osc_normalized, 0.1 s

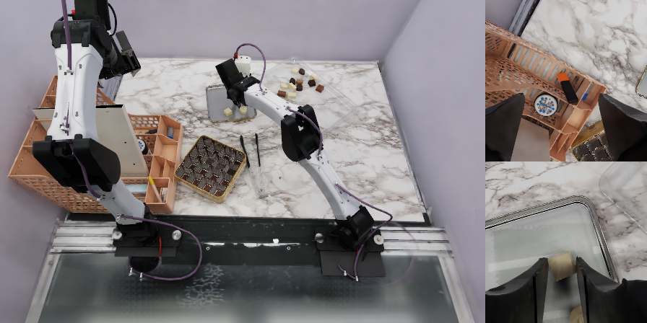R 561 37 34, 80 -6 -60, -9 -100 -2, 30. L 373 377 293, 55 33 -77, 52 -86 0, 86. Camera -189 15 839, 48 1 -88, 2 -100 0

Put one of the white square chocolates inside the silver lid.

[-0.003, -0.003, -0.004, -0.005, 0.004, -0.005, 1.00, 0.000, 0.000, 0.000, 0.000, 0.000, 0.000, -0.98]
